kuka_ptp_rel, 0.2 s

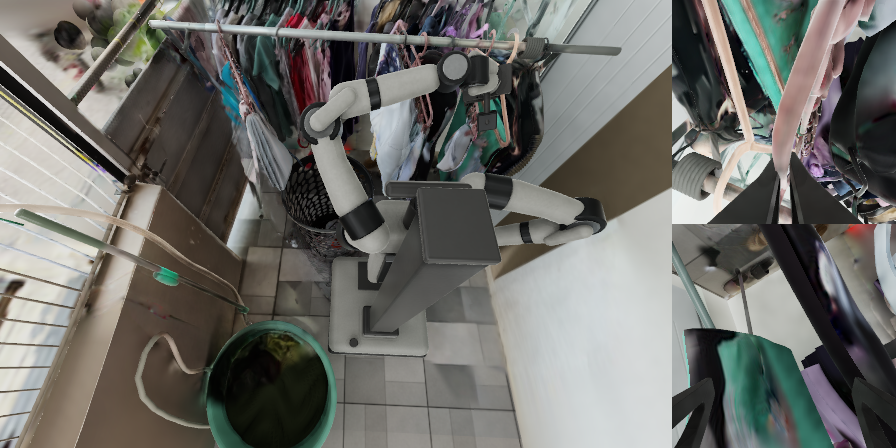R joints -37 93 -115 -142 -119 49 -41, 242 -195 628, 78 -3 -62, 32 87 37, 89. L joints -116 31 -51 -110 -1 -8 -71, 319 -189 1094, 58 -38 -72, 14 92 -37, 5. Camera -343 175 1606, 45 3 -89, 3 -100 -2

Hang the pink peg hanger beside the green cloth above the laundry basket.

L: PTP_REL {A1 -1.21, A2 1.80, A3 0.55, A4 -3.31, A5 2.15, A6 1.35, A7 -0.11}
L: GRIP(0.0)
